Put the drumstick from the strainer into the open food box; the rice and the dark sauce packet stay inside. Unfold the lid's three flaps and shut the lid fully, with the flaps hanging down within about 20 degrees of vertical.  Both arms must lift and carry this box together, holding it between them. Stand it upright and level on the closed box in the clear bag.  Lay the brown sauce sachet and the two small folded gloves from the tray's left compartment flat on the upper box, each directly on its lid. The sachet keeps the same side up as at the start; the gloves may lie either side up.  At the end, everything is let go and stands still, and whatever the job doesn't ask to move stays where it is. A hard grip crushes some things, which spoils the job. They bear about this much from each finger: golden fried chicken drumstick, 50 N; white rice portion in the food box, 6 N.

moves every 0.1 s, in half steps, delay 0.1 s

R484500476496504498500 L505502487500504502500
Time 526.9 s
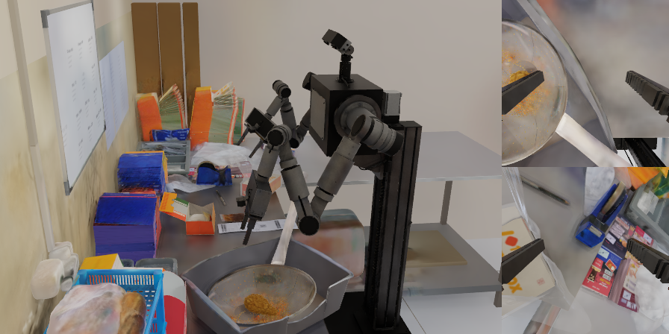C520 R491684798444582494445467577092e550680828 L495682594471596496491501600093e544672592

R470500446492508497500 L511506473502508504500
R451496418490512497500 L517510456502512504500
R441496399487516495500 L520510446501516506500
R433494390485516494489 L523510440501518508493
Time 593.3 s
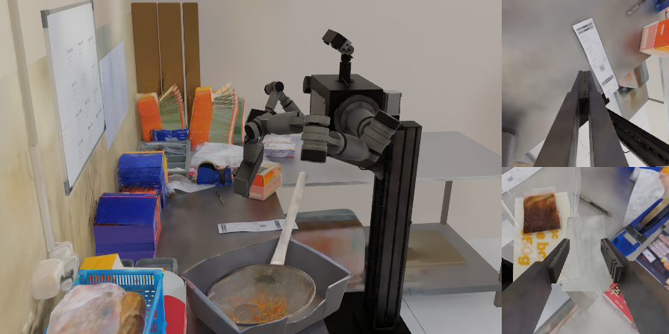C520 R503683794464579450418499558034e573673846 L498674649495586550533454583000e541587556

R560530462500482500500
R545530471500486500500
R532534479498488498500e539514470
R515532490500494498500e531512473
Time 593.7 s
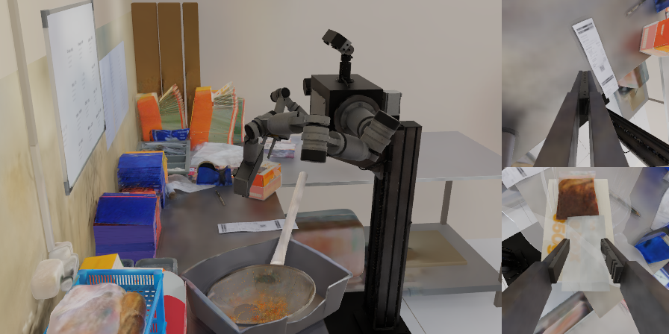C520 R514689787471579446411499546034e584676841 L498674649495586550533454583000e541587556

R504528496
R500514498500500500520
R500504498498500500520
R500500500498500500511
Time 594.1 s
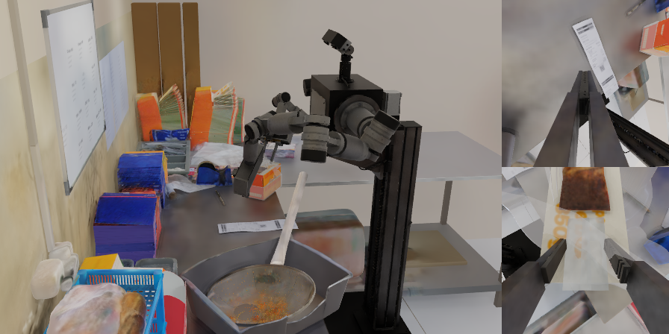C520 R516694786472579446411499545048e588678838 L498674649495586550533454583000e541587556

hold
hold
hold
R495476506
R491452509
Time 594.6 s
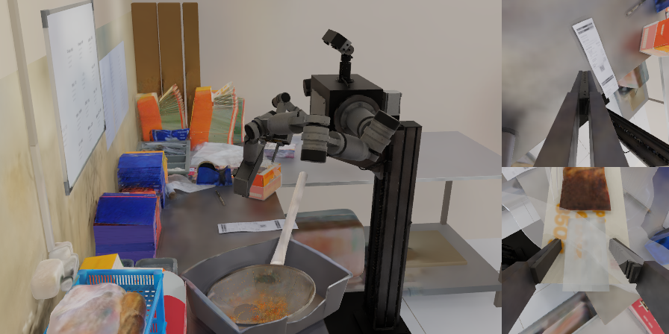C520 R516693786472579445411500545054e586677838 L498674649495586550533454583000e541587556

R465446526502500502505
R443448540502500502505
R428454549500500502510
R420460554500500500508
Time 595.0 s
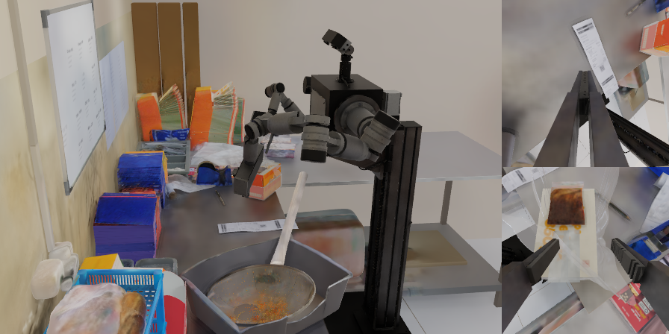C520 R507682792472579445411500546060e572673846 L498674649495586550533454583000e541587556

R431468545500500500507
R446474536
R474488519
R491496505
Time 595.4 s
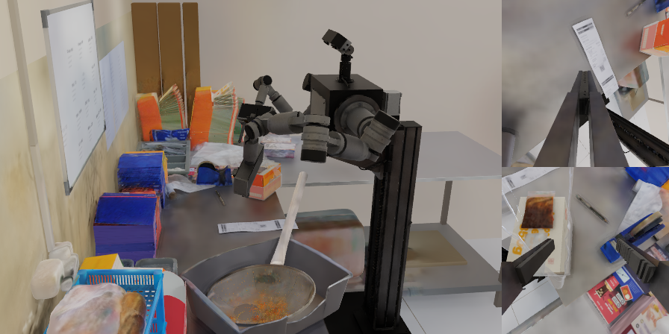C520 R494676800472579445411500546069e560668851 L498674649495586550533454583000e541587556

hold
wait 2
L500498500500500500540
L500500500500500500540
L500500500500500500540
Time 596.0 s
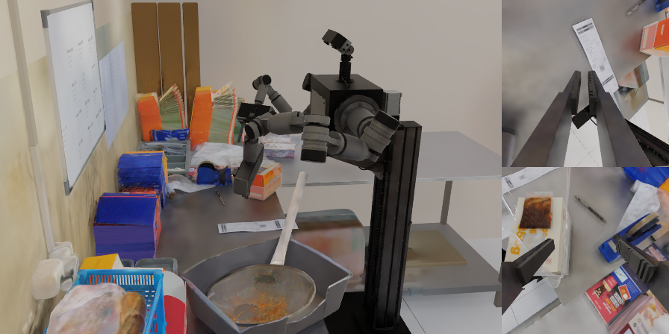C520 R494676801472579445411500546069e559667852 L498674649495586550533454583015e541587556

L500500500500500500540
L500500500500500500536
L500500500500500500523
L500500500500500500510
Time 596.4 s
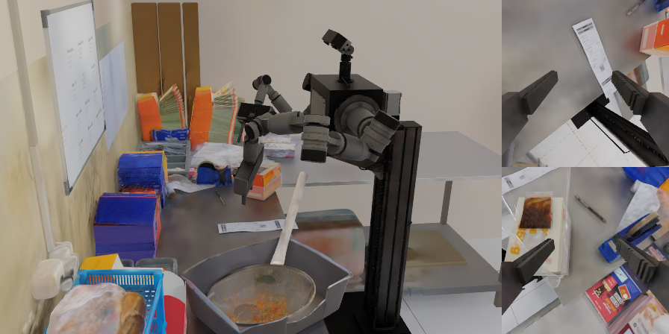C520 R494676801472579445411500546069e559667852 L498674649495586550533454583066e541587556

hold
hold
hold
hold
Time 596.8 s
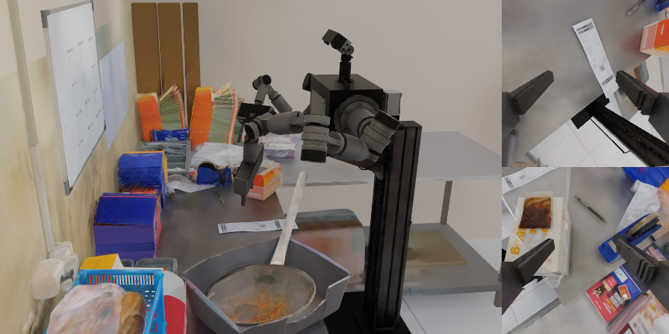C520 R494676801472579445411500546069e559667852 L498674649495586550533454583071e541587556

hold
hold
hold
hold
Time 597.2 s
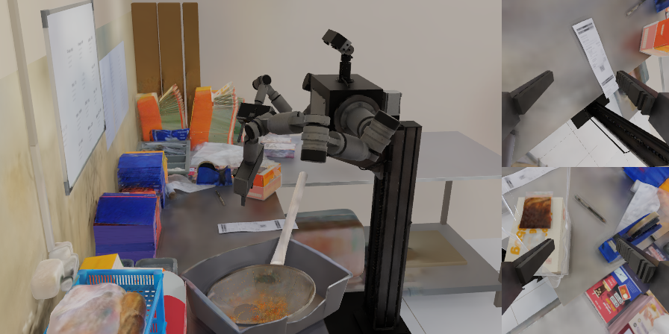C520 R494676801472579445411500546069e559667852 L498674649495586550533454583071e541587556

hold
hold
hold
hold
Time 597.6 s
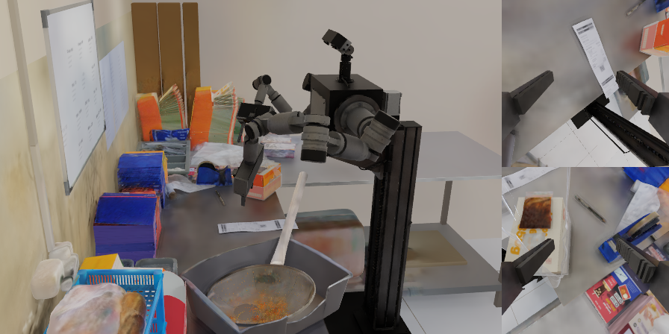C520 R494676801472579445411500546069e559667852 L498674649495586550533454583071e541587556

done
